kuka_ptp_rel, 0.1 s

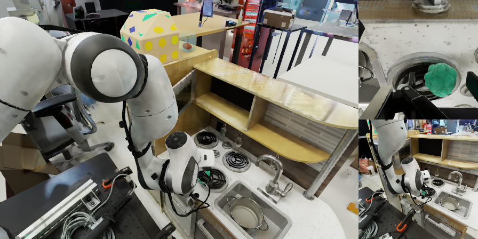R joints 9 58 -13 -115 -32 200 34, 618 25 42, 40 3 -91, -7 100 0, 72. Camera 228 -339 761, 47 64 -61, 80 -59 0

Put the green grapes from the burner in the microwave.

PTP_REL {A1 0.21, A2 0.06, A3 -0.14, A4 0.03, A5 0.22, A6 -0.05, A7 0.01}
GRIP(71.7)
